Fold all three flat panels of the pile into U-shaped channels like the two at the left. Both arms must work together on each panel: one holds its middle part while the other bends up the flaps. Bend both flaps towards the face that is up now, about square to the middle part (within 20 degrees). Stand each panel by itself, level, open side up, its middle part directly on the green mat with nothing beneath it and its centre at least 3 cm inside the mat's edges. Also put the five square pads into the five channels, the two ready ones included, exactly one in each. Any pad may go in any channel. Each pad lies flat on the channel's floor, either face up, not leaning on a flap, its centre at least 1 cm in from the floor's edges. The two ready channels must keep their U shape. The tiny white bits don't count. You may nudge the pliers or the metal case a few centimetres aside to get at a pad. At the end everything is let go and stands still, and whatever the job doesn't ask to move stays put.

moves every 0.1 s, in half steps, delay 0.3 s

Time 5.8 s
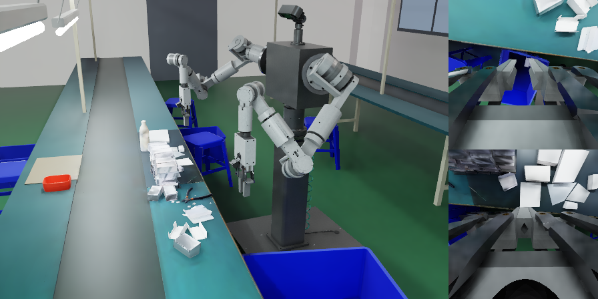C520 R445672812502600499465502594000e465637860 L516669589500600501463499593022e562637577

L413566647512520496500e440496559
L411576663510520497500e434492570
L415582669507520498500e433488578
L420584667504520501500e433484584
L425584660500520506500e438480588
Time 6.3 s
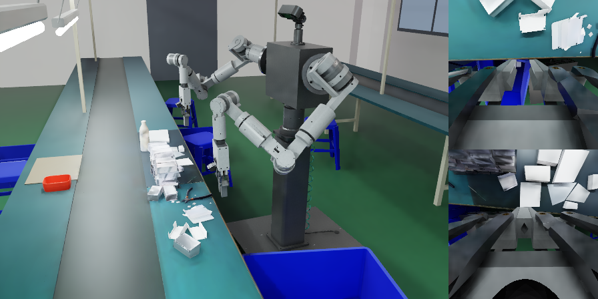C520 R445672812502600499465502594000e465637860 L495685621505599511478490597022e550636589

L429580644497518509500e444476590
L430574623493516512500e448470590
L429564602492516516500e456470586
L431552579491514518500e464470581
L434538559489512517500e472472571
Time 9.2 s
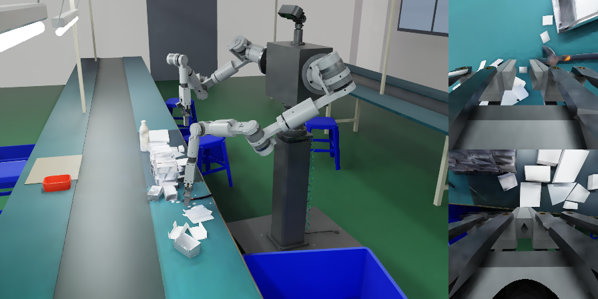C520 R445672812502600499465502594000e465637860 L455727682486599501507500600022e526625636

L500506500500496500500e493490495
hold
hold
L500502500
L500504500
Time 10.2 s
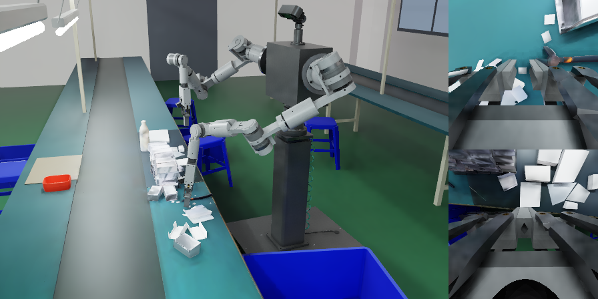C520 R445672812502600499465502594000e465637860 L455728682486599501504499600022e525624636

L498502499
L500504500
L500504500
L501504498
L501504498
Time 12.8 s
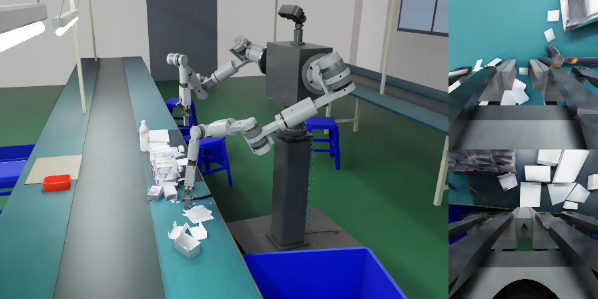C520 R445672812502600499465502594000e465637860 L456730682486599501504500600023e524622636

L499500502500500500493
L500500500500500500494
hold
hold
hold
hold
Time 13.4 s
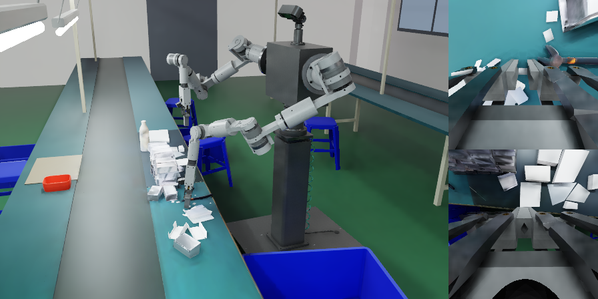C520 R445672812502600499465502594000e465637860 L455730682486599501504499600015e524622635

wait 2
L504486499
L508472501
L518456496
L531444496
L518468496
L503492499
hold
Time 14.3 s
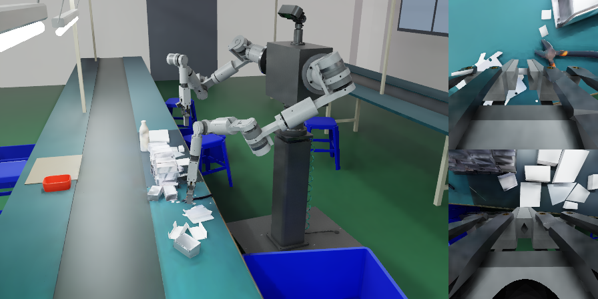C520 R445672812502600499465502594000e465637860 L460723683486599501504499600015e523621630

hold
L499490502e504506499
L500470500e512518502
L499466497e513520500
L500486500e506510500
hold
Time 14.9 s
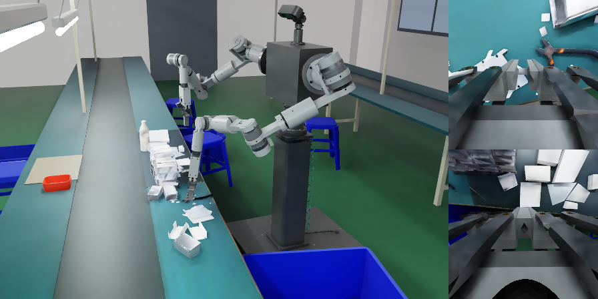C520 R445672812502600499465502594000e465637860 L460718681486599501504500600015e523621626

hold
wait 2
L497504486502500501500e505506485
L486514450505504504500e515514452
L472526402508508507500e529524415
L464530359509508512500e545526389
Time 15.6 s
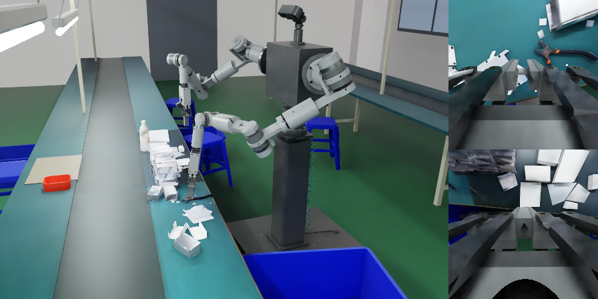C520 R445672812502600499465502594000e465637860 L460715681486599501505499600015e526624624

L464526330505508517500e560524375
L469516314500510519500e568516376
L476506319498510518500e570508389
L485498348495508515500e561502414
L496496405494504511500e538498448
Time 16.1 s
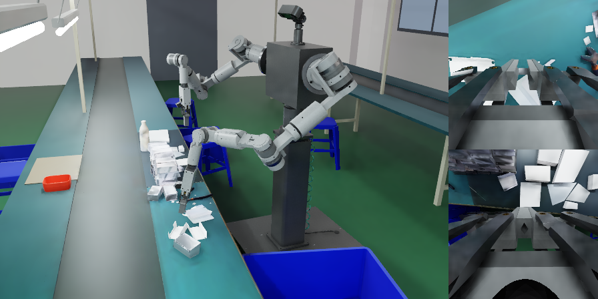C520 R445672812502600499465502594000e465637860 L452721649476597508515495599015e536629602

L500498466e516498478
L500500494
hold
hold
hold
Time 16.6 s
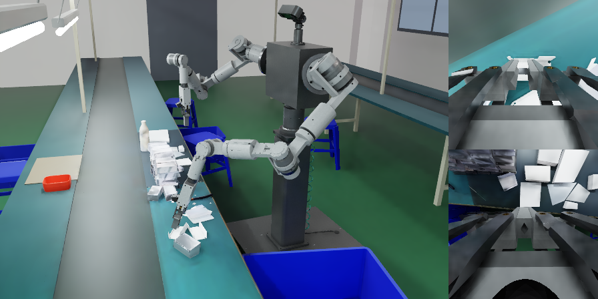C520 R445672812502600499465502594000e465637860 L449720621466594506520500598015e547630584

L500514500e502506507
L498542499e504518518
L502548501e506520519
L502524501e503510510
L500504500
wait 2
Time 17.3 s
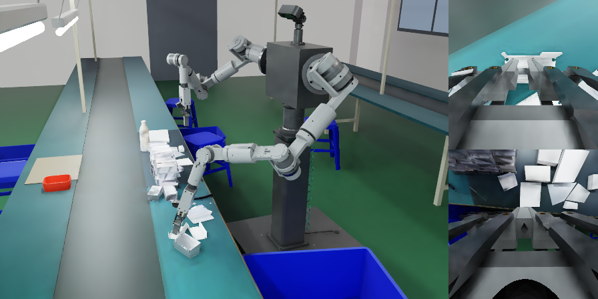C520 R445672812502600499465502594000e465637860 L449727622466594507520500598015e548632587

hold
L500500500500500500505
L500500500500500500505
hold
hold
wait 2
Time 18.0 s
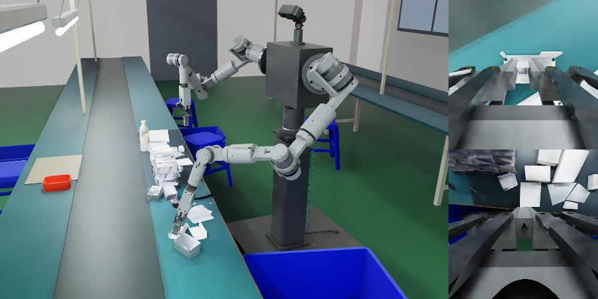C520 R445672812502600499465502594000e465637860 L449728622466594507520500598018e548632587

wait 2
L500466500
L500432500
L499450497500498500506
L499478497500500500506
L500494500
hold
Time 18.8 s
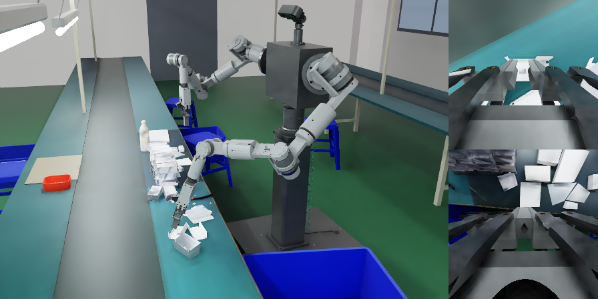C520 R445672812502600499465502594000e465637860 L449719622466594507520500598019e547630585

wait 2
L501500503501498498500e500500500
L501502509503494499500e496500505
L500502519505490498500e492502510
L501506526506484494500e485502518
L502506535509480493500e480500525
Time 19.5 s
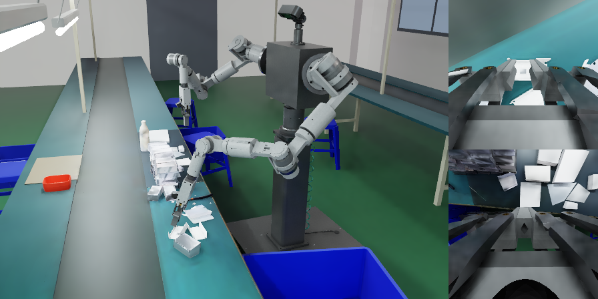C520 R445672812502600499465502594000e465637860 L449718622466594507519499598022e546629585

L503506544510476491500e479500529
L503506550510472491500e474500537
L503506556510470489500e472498541
L505506562511468487500e469496544
L506502566509466486500e468494548
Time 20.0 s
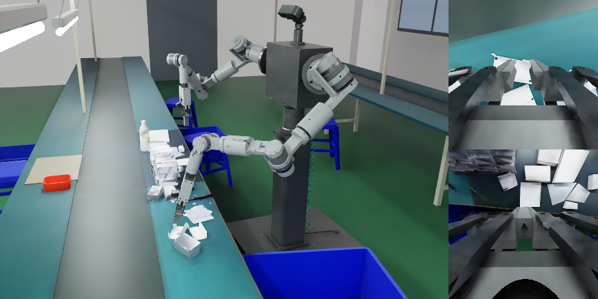C520 R445672812502600499465502594000e465637860 L449719631471595509499491600022e542629590

L508500567509462486500e469494550
L509498569509460486500e471492551
L513498571507460488500e469490555
L513494571505460487500e471488557
L513492569505460487500e472486560
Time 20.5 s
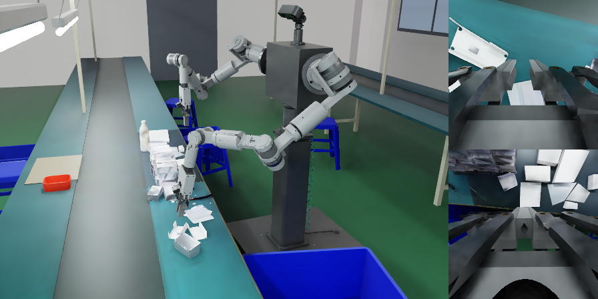C520 R445672812502600499465502594000e465637860 L451720648480597510463483592022e534628603

L513490569503460486500e474484559
L517488566500462487500e476482561
L517484564500462489500e480484555
L517486559500462489500e483482553
L516484555499464491500e485482552
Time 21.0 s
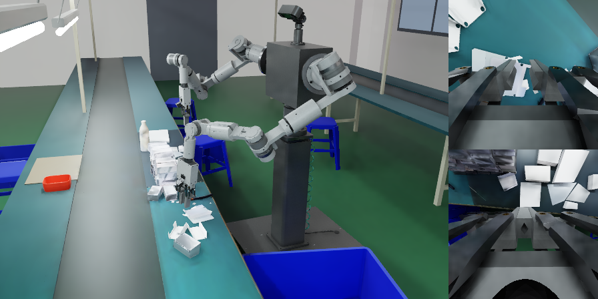C520 R445672812502600499465502594000e465637860 L455719666489599508428487569022e527625618

L518484551498468493500e487484546
L518484545498470493500e490484545
L516484538496472494500e491484542
L514486533496476494500e492484540
L511488527497480497500e495486532
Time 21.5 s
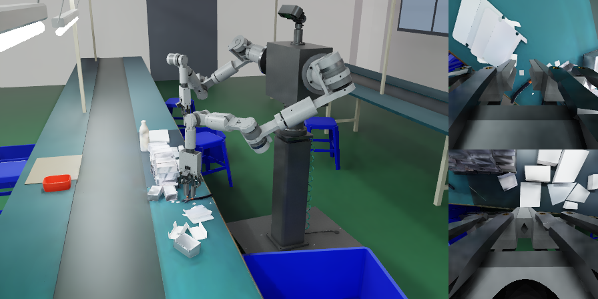C520 R445672812502600499465502594000e465637860 L460715681495600504408494539022e523621632

L509490522497484497500e496490524
L507494515499488497500e498492518
L505494510500492500500e499498508
L503498503e501498504
hold
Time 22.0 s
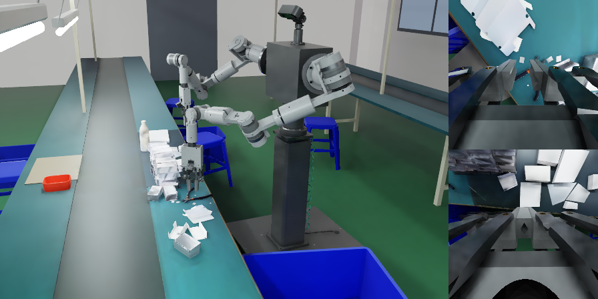C520 R445672812502600499465502594000e465637860 L463712688499600501402499520022e521617640

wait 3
L501520503e502500513
L503562503499500497500e507506532
L503588499e513510545
L500568500e514512533
L498528499e507506511
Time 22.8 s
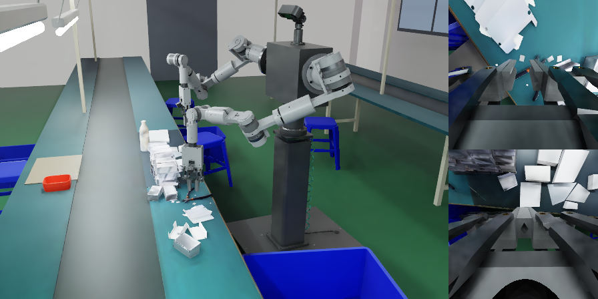C520 R445672812502600499465502594000e465637860 L463716689499600501402499517022e522617642

L499504502e502504494
Le500506487
Le500506487
Le500506487
L500502500e500504487
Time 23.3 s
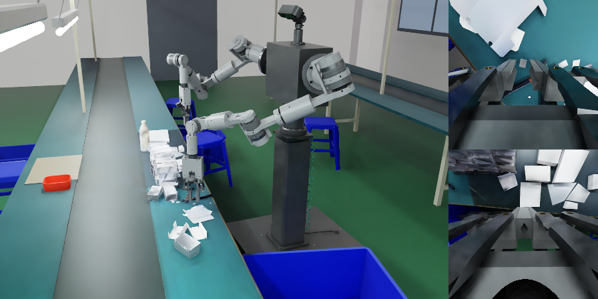C520 R445672812502600499465502594000e465637860 L463727689500600500402500517022e524618650

L500504500e500502489
L500504500e500502489
L500506500e500504487
L501506498e500504489
Le498504487
L500502500e498502487
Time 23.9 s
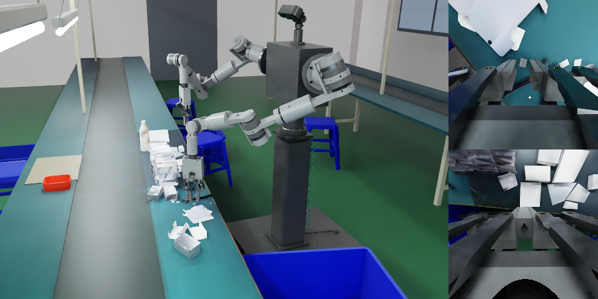C520 R445672812502600499465502594000e465637860 L464728689500600500402500518022e523618650

L500504500e500502489
L500504500501500503500e500504489
L500506500e500504489
L501508496
hold
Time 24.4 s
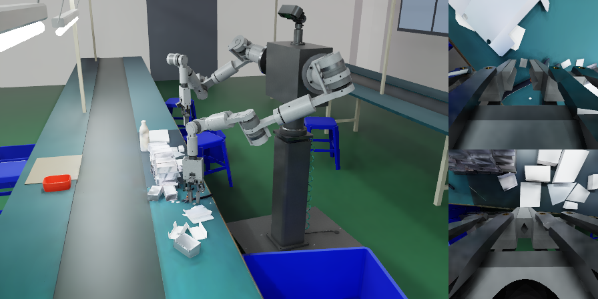C520 R445672812502600499465502594000e465637860 L464728689500600500402500518022e523617650

L500502500
L500504500
L500504500
L500506500e498492512
L500506500e498490512
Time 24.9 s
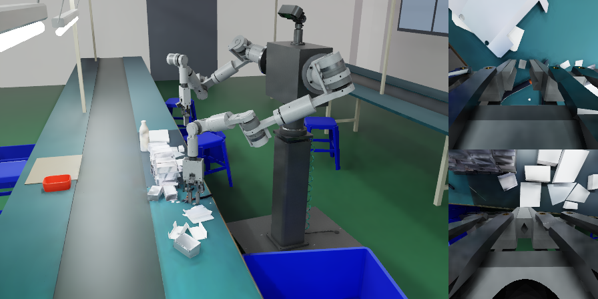C520 R445672812502600499465502594000e465637860 L463729689499600501402499518022e523618648

L500504500
hold
hold
hold
hold
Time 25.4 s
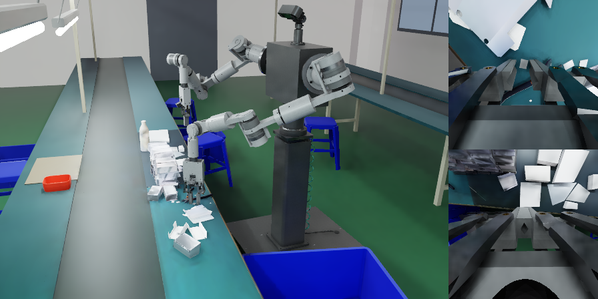C520 R445672812502600499465502594000e465637860 L464730689500600501402499518022e523617649

L498502499500500500495
L498502499500500500495
L500500500500500500493
L500500500500500500493
L501500498500500500493
L502500501500500500495
Le501498509
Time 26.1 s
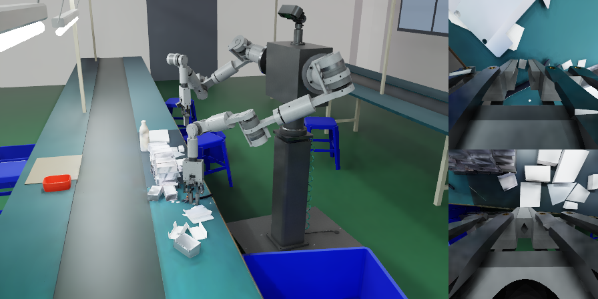C520 R445672812502600499465502594000e465637860 L463730690499600501402499518016e523617650

hold
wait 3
L500486500
L498472499
L499456497
L498444499
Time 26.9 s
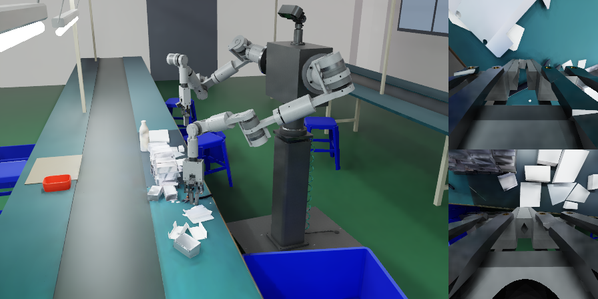C520 R445672812502600499465502594000e465637860 L464730689499600501402499518011e523617649

L497466497
L498492499
hold
hold
L502500494500502500500e501500498
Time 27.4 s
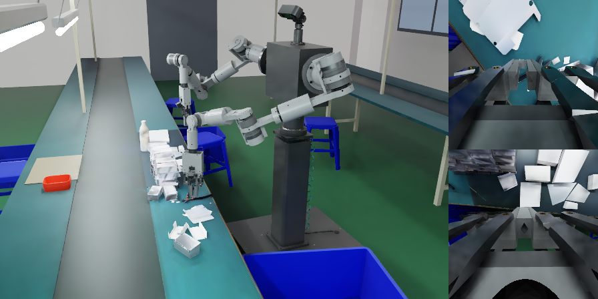C520 R445672812502600499465502594000e465637860 L463721689499600501402499518011e520614642

L506504479501510498500e502506484
L509508458502518494500e504514465
L514510439502524494500e506518447
L515510423502528494500e511524428
L514506407503532497500e517526417
L514502397504536499500e526528405
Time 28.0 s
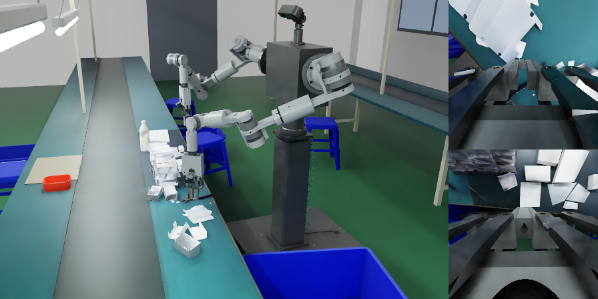C520 R445672812502600499465502594000e465637860 L465722683501600502404501528011e521616636

L512500385503538499500e532526405
L510494378502536501500e535522409
L510488378501532504500e542518407
L511486381498530506500e544514414
L509484388498528506500e541510428
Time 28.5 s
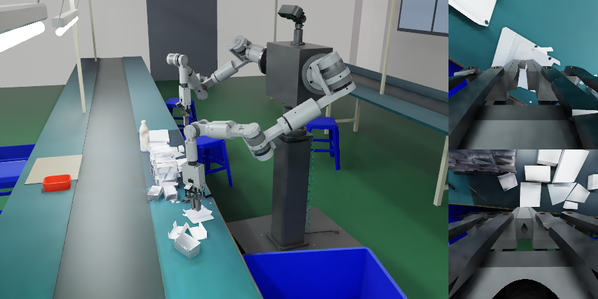C520 R445672812502600499465502594000e465637860 L468722656504600504420501560011e527622613

L509484405497522503500e536506441
L507486428497514503500e526502458
L504490459499508502500e518502475
L501498485e505502491
L501500498
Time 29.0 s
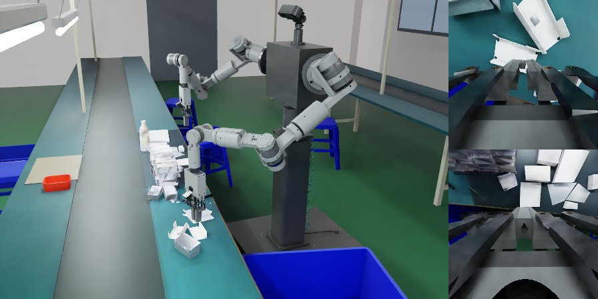C520 R445672812502600499465502594000e465637860 L470718627500600501439499579011e536625594

hold
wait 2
L499510502e499502502
L499528502e501504504
L501530498e501504503
L500514500e502502501
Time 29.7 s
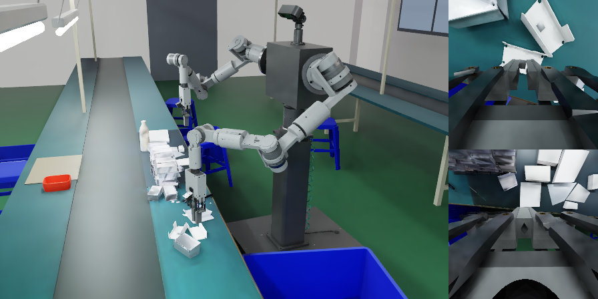C520 R445672812502600499465502594000e465637860 L470717624500600501441499581011e538625591

hold
hold
hold
hold
L500514500e502506505
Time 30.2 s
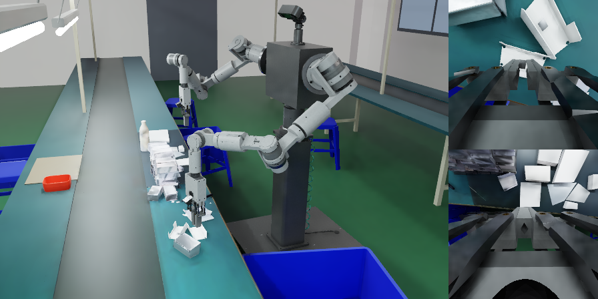C520 R445672812502600499465502594000e465637860 L470721624500600501441499581011e538626592

L500542500e505516515
L500546500e507518517
L502522501e504510508
L502504501
hold
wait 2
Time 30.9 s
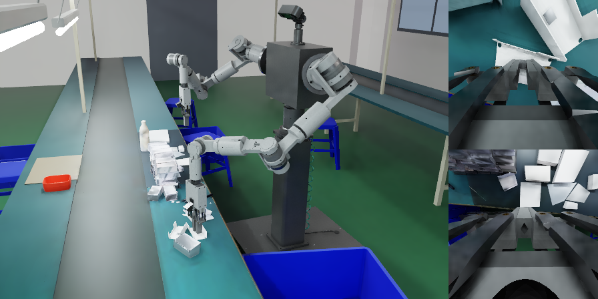C520 R445672812502600499465502594000e465637860 L471728624500600501441499581011e539629594

L500500500499500502507
L500500500499500502507
L501500498500500500506
hold
hold
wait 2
